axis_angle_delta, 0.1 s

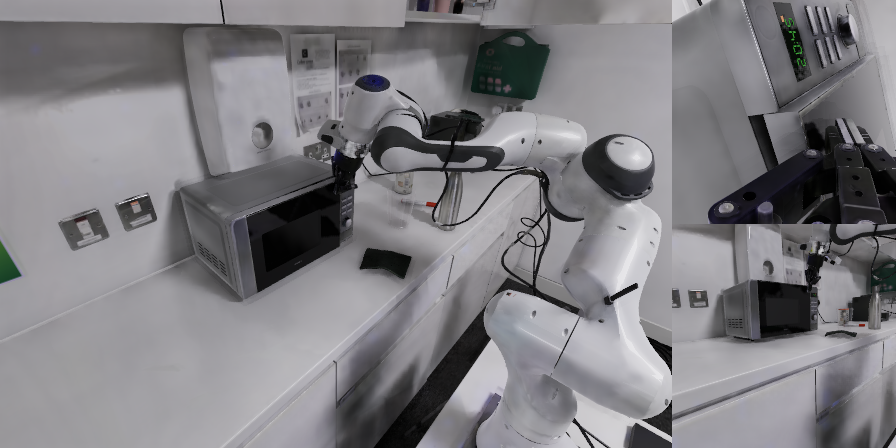R 614 -98 233, 44 -15 -89, -83 30 -46, 0. Camera 17 523 626, 60 -62 -51, -72 -70 0

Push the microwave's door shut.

position: 0.3 -0.1 0.3; rotation: -0.21 -0.98 0.07 0.9; gripper: 0.0
